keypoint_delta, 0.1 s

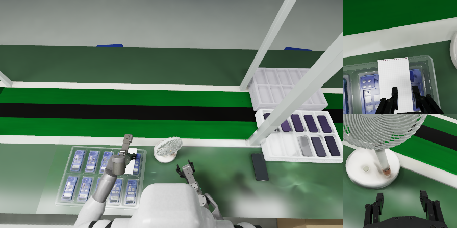R 85 1117 298, -27 43 86, 91 -17 38, 62. L -223 1122 358, 5 87 49, 100 0 -10, 24. Camera 1214, 1 87 49, 100 -1 0

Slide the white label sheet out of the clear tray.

R486508494501498500491495500 L500506498493504494505504493
